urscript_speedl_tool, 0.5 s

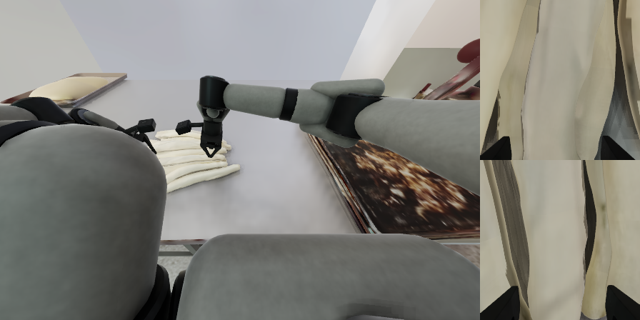R -106 354 392, -19 98 0, -7 -2 100, 44. L -309 353 358, 45 88 13, 27 0 -96, 45. Base. Camera 422, 0 72 70, 100 0 0

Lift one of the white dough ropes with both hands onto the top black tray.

speedl(in_tool([-0.012, 0.000, 0.057, -0.02, 0.00, -0.01]), a=5) # right
rq_move(131) # right
speedl(in_tool([-0.017, 0.001, 0.061, -0.01, 0.01, 0.03]), a=5) # left
rq_move(125) # left
set_base([0.000, 0.000, 0.000])
